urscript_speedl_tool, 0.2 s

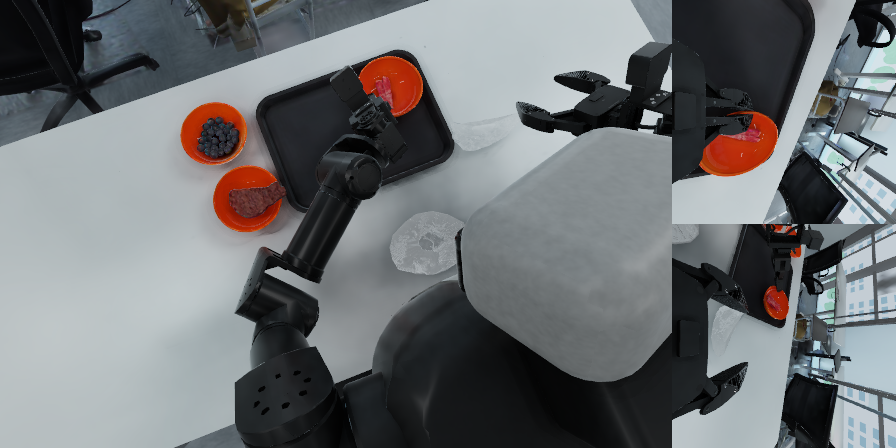R 378 690 393, -46 59 66, 82 1 57, 92. L 58 835 447, -9 72 69, 81 -35 47, 4. Camera 884, -1 98 18, 100 1 0

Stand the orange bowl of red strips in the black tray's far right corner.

speedl(in_tool([0.000, 0.000, 0.000, 0.00, 0.00, 0.00]), a=5) # right
rq_move(0) # right
speedl(in_tool([0.004, 0.006, -0.004, -0.01, 0.00, -0.01]), a=5) # left
rq_move(255) # left
